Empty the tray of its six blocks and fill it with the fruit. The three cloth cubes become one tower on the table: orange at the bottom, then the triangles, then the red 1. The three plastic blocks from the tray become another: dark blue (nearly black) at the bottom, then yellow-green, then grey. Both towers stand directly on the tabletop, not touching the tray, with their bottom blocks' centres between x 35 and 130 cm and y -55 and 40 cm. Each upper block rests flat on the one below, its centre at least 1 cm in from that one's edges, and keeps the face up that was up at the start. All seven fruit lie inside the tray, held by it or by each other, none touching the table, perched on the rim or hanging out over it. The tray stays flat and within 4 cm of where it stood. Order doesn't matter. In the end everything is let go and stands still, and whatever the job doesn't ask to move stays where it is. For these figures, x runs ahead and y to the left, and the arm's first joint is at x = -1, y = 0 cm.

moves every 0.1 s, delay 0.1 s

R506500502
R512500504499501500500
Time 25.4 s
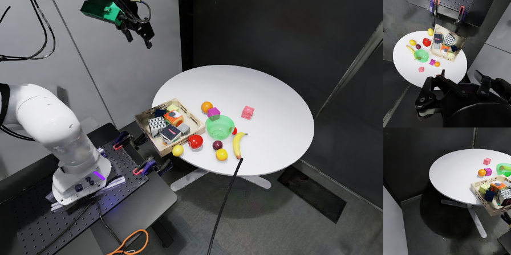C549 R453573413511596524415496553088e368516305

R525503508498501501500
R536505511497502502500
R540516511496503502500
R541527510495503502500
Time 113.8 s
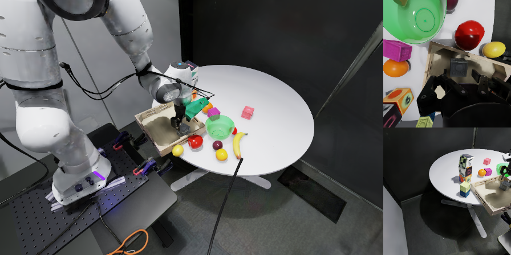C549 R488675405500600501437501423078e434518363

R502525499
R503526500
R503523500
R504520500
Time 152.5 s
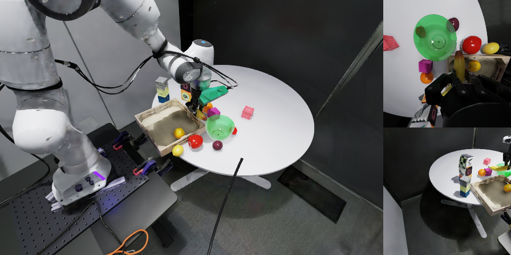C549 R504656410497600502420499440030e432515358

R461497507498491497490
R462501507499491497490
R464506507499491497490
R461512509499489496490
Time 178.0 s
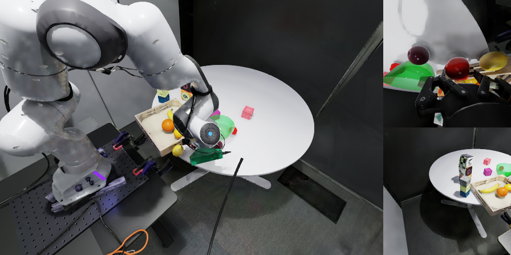C549 R502681386487583555403500476086e452527339

R505520507498501499500e515516499
R505517504
R507514501
R508512499
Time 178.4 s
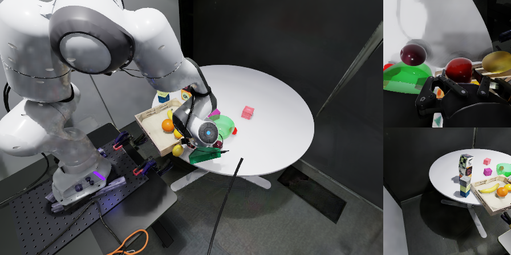C549 R500683388486583554403500476086e454528339

R509511499498501499460
R509510500498501499460
R509510500498501499460
R507511500498501500460
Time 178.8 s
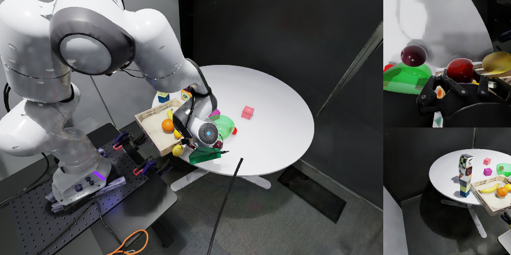C549 R501683388487583554403500476078e454528338

R507511500498501500460
R507511500498501500460
R507511500
R507511500
R507511500
R507511500
R502507493498501502490
R498504487497500504490
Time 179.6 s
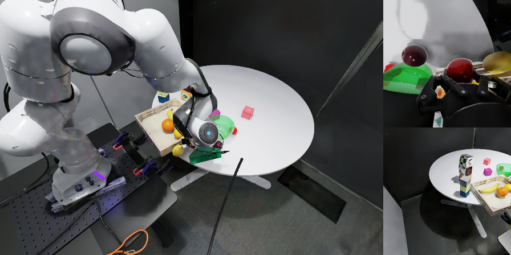C549 R501683388487583554403500477078e454528338

R498493480497500504490
R498482473497500504490
R495461473498500503490
R492441477499500503490
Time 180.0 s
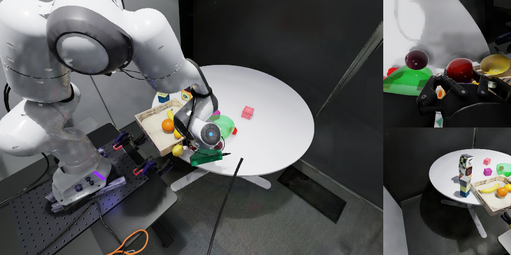C549 R503682383486584553403498478077e451526338

R479428490
R467422500498499501490
R456435511
R449450518497498500490
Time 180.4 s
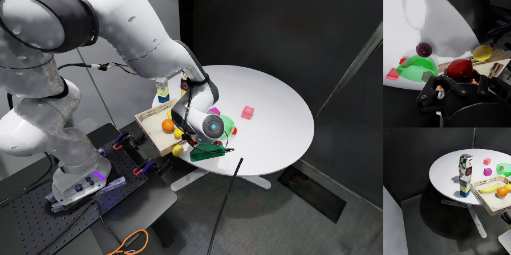C549 R500663383486583554402498478077e439517339

R447464523497499500490
R448476527
R451483529
R454487529
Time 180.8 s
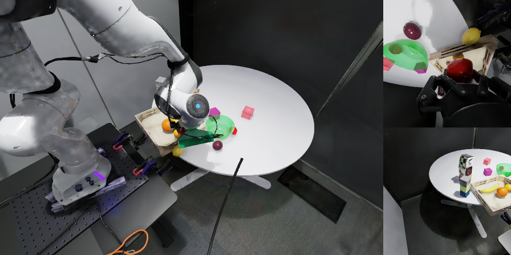C549 R487656391484583553403497476077e425510343

R468490519
R470492519498502498490
R469493521499502497490
R465495527499502497490
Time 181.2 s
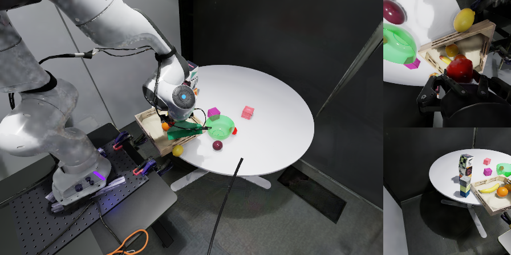C549 R477654399484583554403497476077e418508346

R472495520499501497490
R471497520498500497490
R471499521499500496490
R468502526499500496490
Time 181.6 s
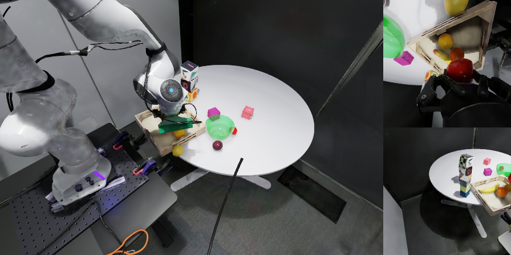C549 R469655407485583554403497477077e414507349

R474501519499500497490
R474506519499500497490
R475511520499500497490
R472516524
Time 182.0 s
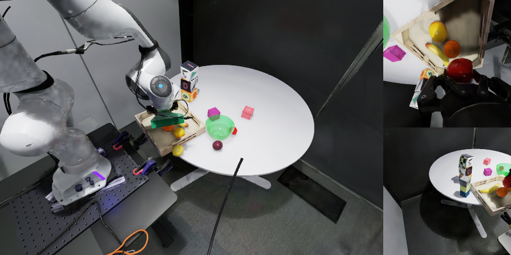C549 R461656414486583554403499477077e413507351

R477515519
R479522519
R484529520
R485535524
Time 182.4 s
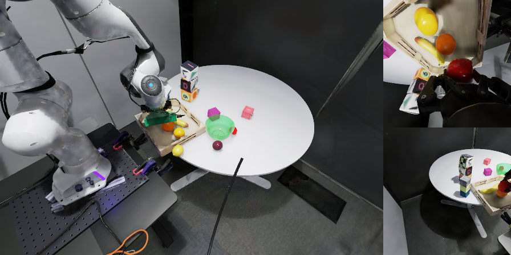C549 R453661420487583554403500477077e417509354

R489530520
R492534518
R497534516
R499533514e531524528
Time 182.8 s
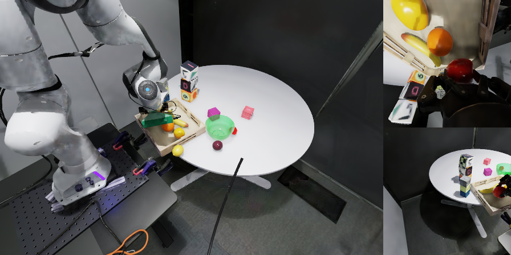C549 R449668425487583554403499477077e426513359

R500532512e519521533
R501527509
R500520511
R501514511
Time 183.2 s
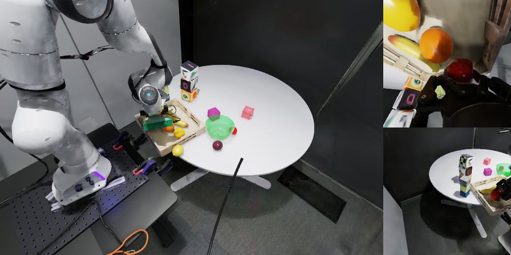C549 R448678428486584553403498477077e432518366

R502511510
R502510508
R502510507
R501510507
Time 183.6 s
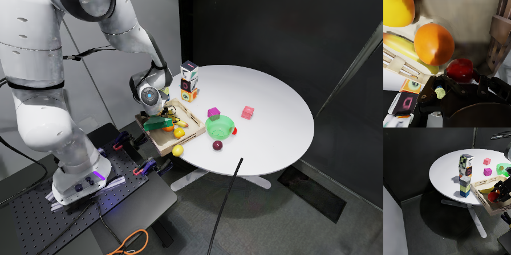C549 R448680430486584553403499477077e431520372

R501509506
R502507505
R503505503
R503504502
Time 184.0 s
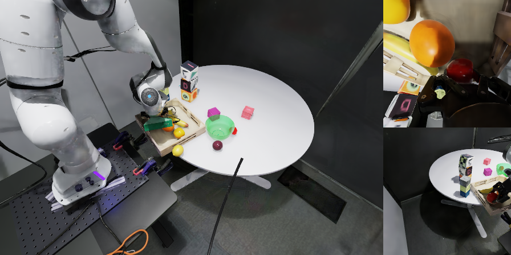C549 R447682431487584553403499477077e429521375

R503504502
R503504502
R503504502
R503504502
R503504502
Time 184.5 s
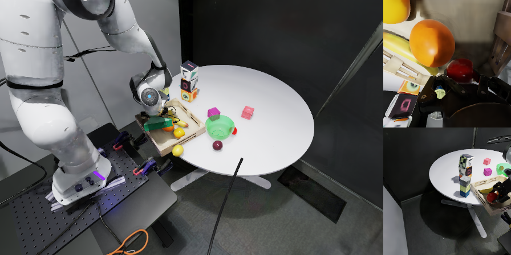C549 R447682431487584553403499477077e429521375

R503504502
R502504501
R502504501
R502504501
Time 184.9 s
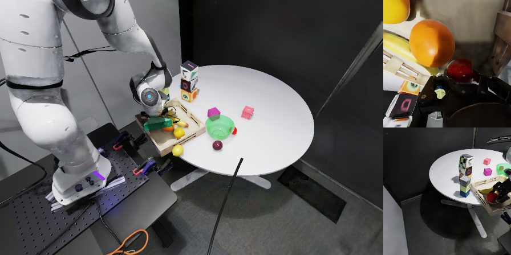C549 R447682431487584553403499477077e429521376

R502504501
R502504501500500499514
R502504501500500499511
R502504501500499499511
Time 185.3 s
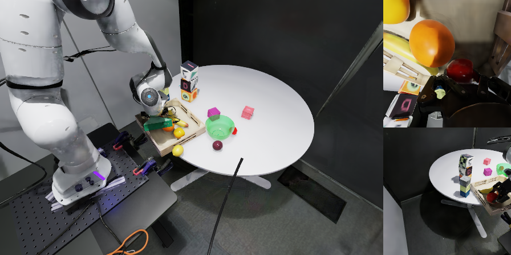C549 R447682431487584553403499478082e429522376

R502503501500499499506
R501502501
hold
hold
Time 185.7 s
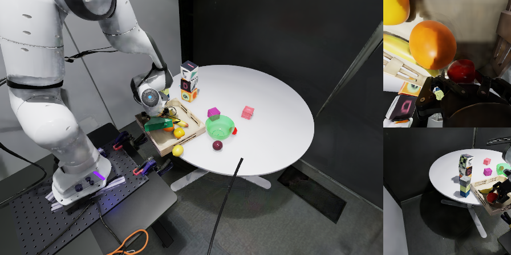C549 R448683432487584553402499478088e429522377

hold
R500498500
R500498499
R500498499
R497495490498499501500
R494491480495499502500
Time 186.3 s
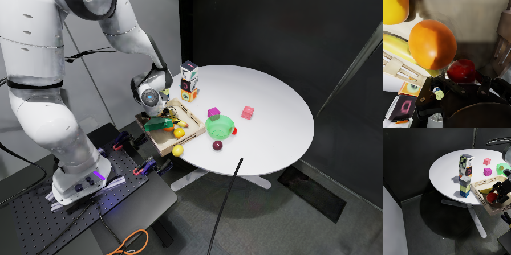C549 R448683432487584553403499477088e429522377

R495480471495500503500
R497469465495501504500
R508456460494506504500
R517447457494509503500e458461447
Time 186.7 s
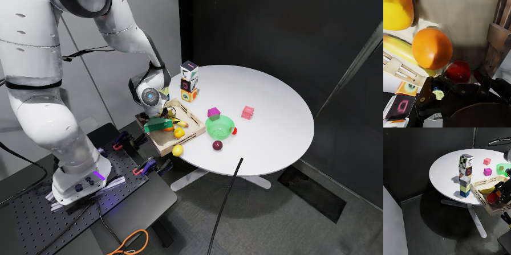C549 R447680425484585549404497473088e426518372

R528453458494511502500
R533462461495512501500
R535472464495512502500
R524483473496510503500
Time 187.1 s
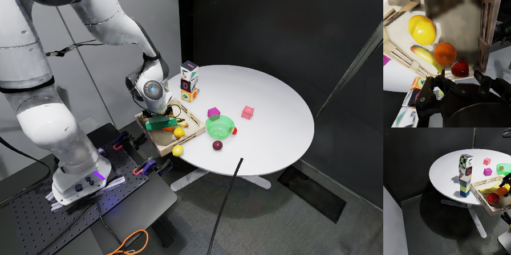C549 R457669416488587547402498479088e420512363

R527489475496510503500
R530492475496510503500
R536492473496510503500
R531493480497509502500
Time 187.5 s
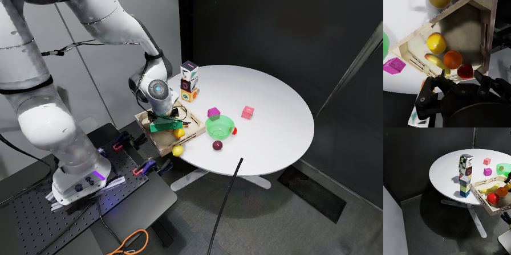C549 R466667409491589545401498485088e420511359

R534493481497510502500
R536494481497510503500
R541495479497511503500
R534497483497510503500
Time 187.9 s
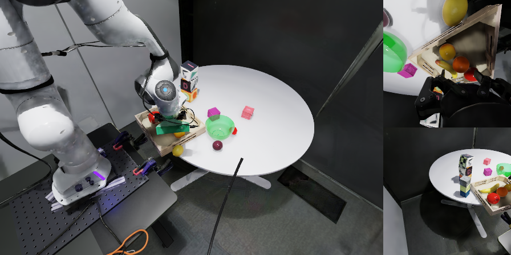C549 R476665403495590544401499490088e421511357

R535499482497510503495
R537501481497509503495
R542502478496510503500
R535502482497509504500
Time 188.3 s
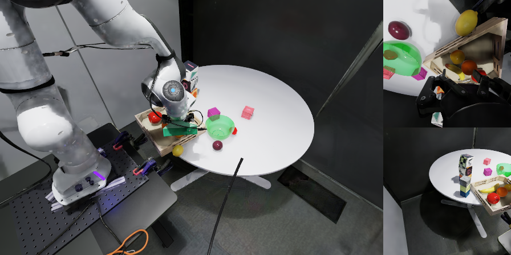C549 R486664398499591542400501495083e424511356

R536503481497510504500
R538503481497510504500
R543503478496510504500
R536503482497509504500
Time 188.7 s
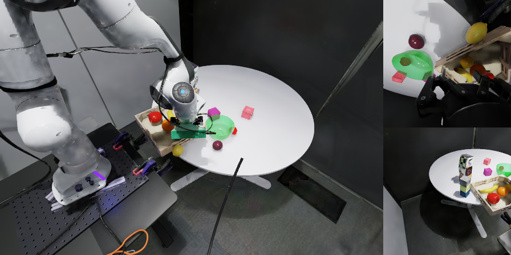C549 R497664393502592540400502500083e427513356

R537504480497510504500
R537505479496510504500
R541505476496511505500
R532505481497509505500
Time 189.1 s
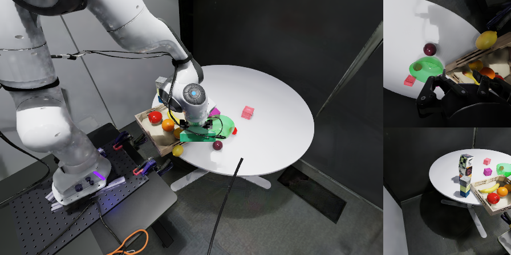C549 R508663387505593537400503505083e432515356

R534507480497510505500
R537510479496510505500
R542511477496511505500
R533511482496509504500
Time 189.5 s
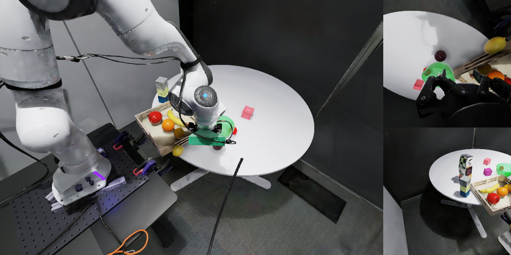C549 R518664381506594535401503511083e436517357

R530517485497509504500
R526521489497509505500
R525523491497509505500
R523523491497509505500
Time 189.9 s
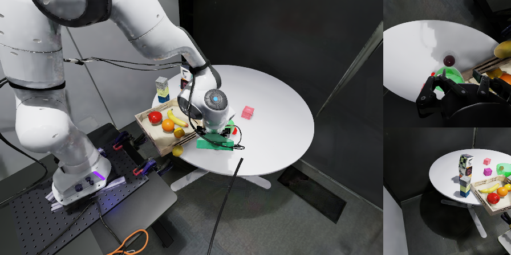C549 R524667378508594532401503514083e441521359

R519519493497508504500
R513518495498508504500
R509516498499507504500
R506515499499507504500
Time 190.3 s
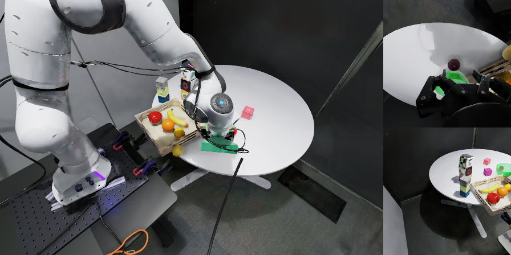C549 R529672377507595530401502516083e445525361

R505514500499507503500
R505514502500507503500
R505514503500507503500
R505514503500508502500
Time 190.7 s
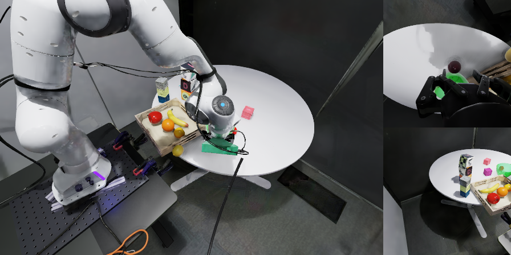C549 R529675377506595529401502516083e447527362

R505511502500508502500
R506508501500508502500
R506506501500508502500
R506505500500508501500
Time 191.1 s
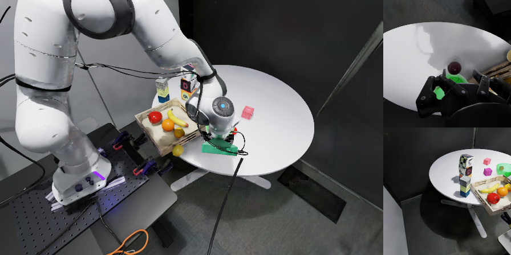C549 R529677377506596529401501516083e448528363

R505504500500508501500
R505505500500508502500
R504504500500507502500
R503503499500505501500
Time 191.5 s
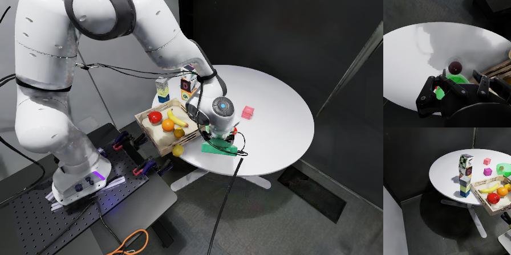C549 R530677378506595529402500520083e449529362

R502502499
hold
hold
hold
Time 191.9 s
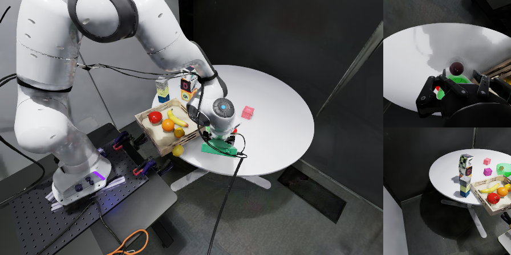C549 R531678377507595529403500524083e450529362

hold
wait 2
R502500499
R506501499500499499500
R506506501
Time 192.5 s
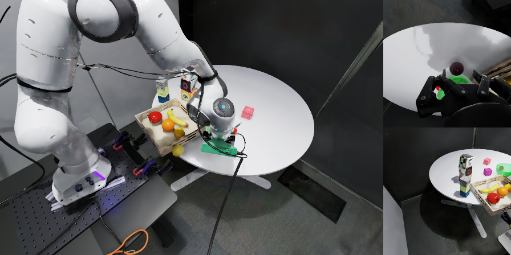C549 R531678378507596529403500523083e450530362

R505512503
R504518506
R504522508
R505523509
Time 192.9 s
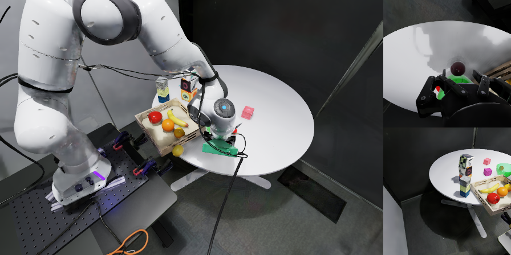C549 R531681379507596528403500523083e452532363

R506524510
R505521508
R504517506
R502511503
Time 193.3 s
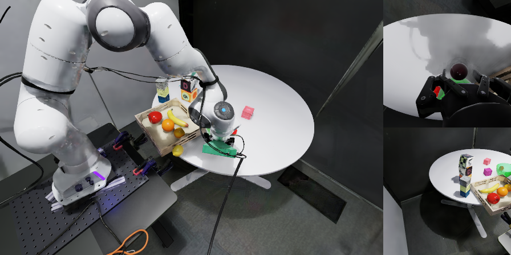C549 R532687381506596527403500523083e454536365

R501507501501500500500
R501503501
R502501501
R502501501502500499460
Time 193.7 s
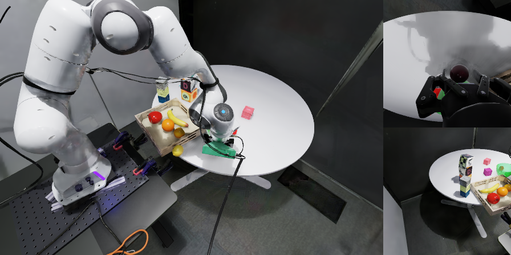C549 R532688381506596527403500523083e455537365

R501501501502500499460
R501501500502500500460
R501501500501499500460
R500501501501499500460
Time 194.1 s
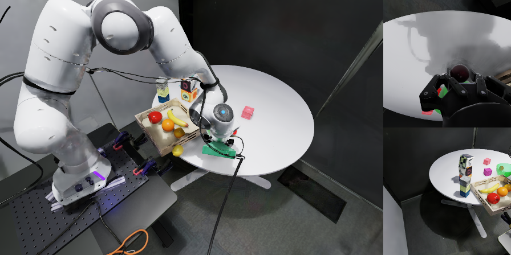C549 R532688381507596528403500523054e455537365

R500500501501499500460
R500500501501499500460
R500500501501500500460
hold
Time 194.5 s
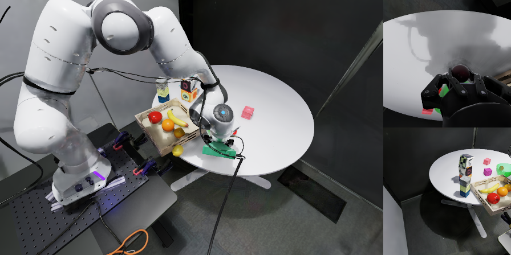C549 R532688381507596528403500523054e456537365

hold
hold
hold
R493497494499500502490
